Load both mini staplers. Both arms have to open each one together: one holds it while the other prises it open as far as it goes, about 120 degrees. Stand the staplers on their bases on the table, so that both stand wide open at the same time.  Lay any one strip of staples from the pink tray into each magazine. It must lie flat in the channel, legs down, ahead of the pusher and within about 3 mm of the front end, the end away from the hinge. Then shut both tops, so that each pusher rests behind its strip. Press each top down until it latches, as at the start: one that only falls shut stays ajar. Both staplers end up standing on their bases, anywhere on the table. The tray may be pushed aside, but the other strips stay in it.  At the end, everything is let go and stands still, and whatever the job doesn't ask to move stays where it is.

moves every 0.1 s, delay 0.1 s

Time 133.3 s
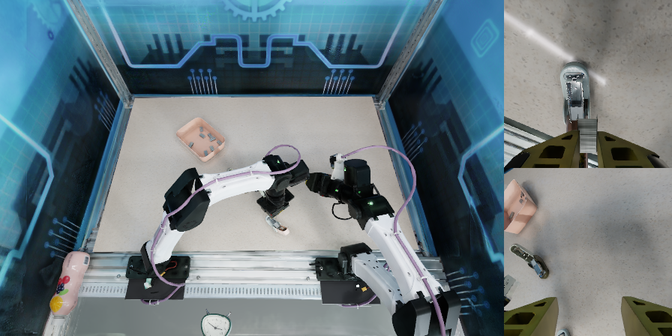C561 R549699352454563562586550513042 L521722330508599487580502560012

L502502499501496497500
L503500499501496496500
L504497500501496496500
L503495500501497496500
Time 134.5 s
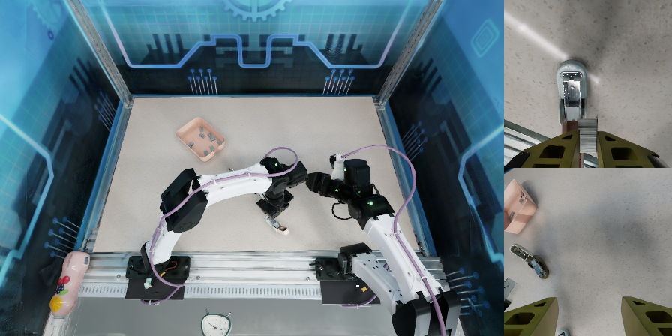C561 R549699352454563562586550513042 L521723330511599489577498564012

hold
hold
L498506498499501501500
L497510497499502501500
L497511497499503501500
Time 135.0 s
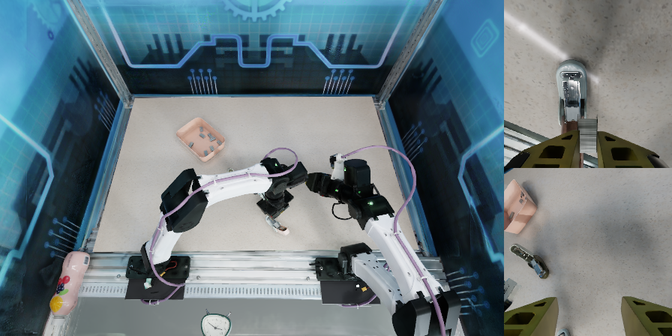C561 R549699352454563562586550513042 L521724329511599488577499564012

L498510498499503501500
L500509498500503500500
L500510498500503500500
L499511498500503500500
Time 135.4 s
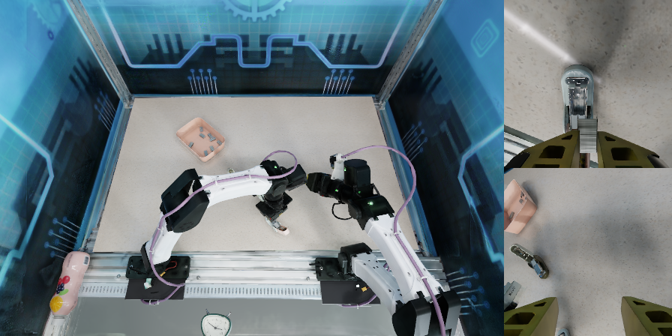C561 R549699352454563562586550513042 L520726329510599487577500564012

L499509499500503500500
L500507500
L500504500
L500503500
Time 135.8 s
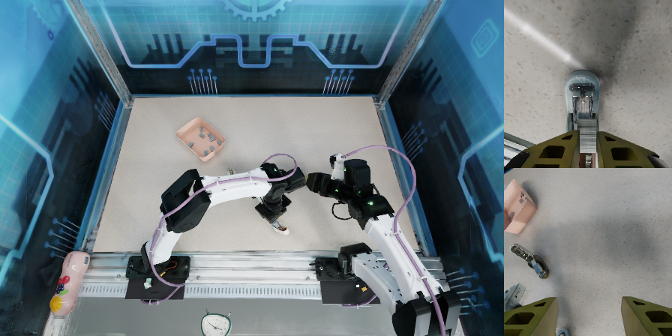C561 R549699352454563562586550513042 L520728328510599487577500563012

L500503500
L500502500
hold
hold
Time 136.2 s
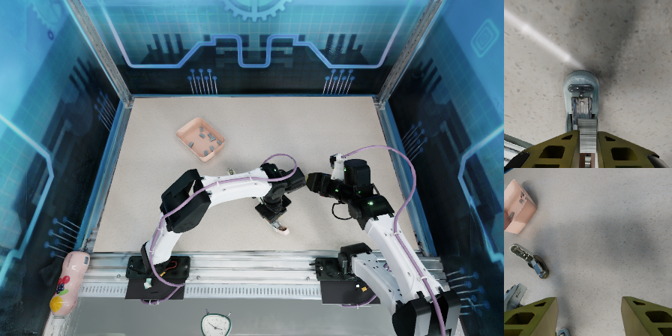C561 R549699352454563562586550513042 L520728328510599487578500563012

hold
hold
hold
hold
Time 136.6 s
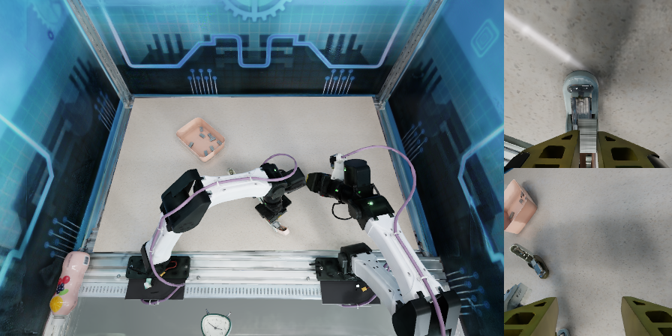C561 R549699352454563562586550513042 L520728328510599487579500561012

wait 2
L500504500
L499507500499499501500
L499508500
L499510500
L498510499
L497511499
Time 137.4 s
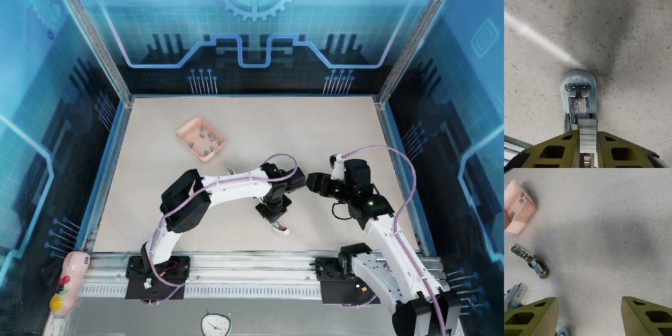C561 R549699352454563562586550513042 L520728328511599487579499561012

L495511498
L495510498
L495509497
L496507497
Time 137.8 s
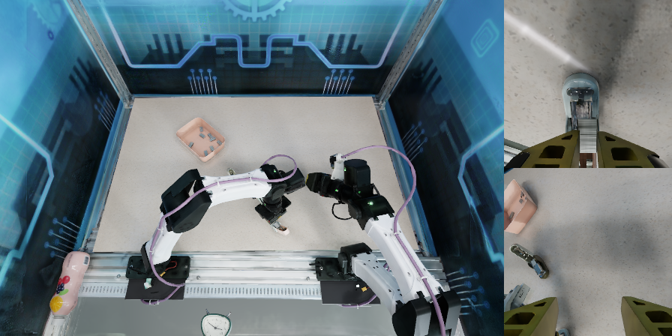C561 R549699352454563562586550513042 L520730328511599487579500561012

L496506497
L496504497
L495504498
L495503499
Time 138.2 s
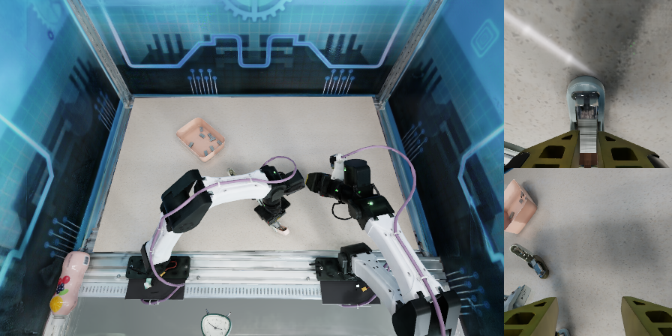C561 R549699352454563562586550513042 L519731327510599487579501561012

L495501500
L494500502
L493500503
L493499504
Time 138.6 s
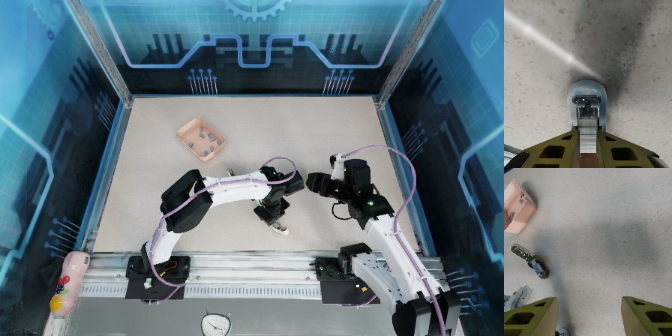C561 R549699352454563562586550513042 L519732327509599486579501561012

L492498506
L493498506
L493498506
L493497506
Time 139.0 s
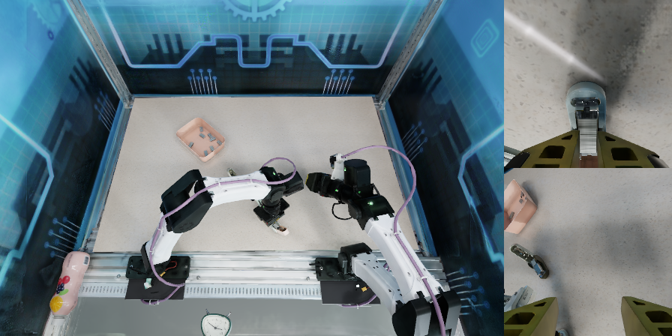C561 R549699352454563562586550513042 L518732327509599486580501560012

L493497506
L493498506
L494497505
L497496503
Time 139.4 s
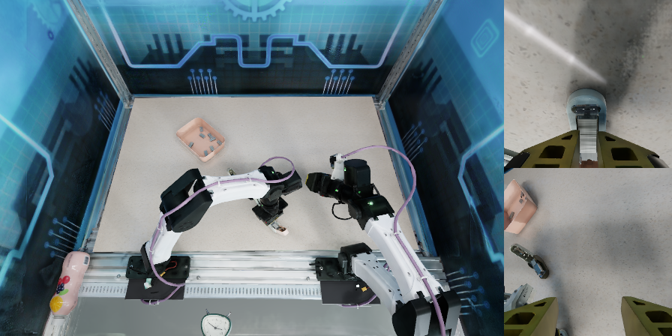C561 R549699352454563562586550513042 L517733328509599486579502561012

L500496502
L500497501
hold
hold
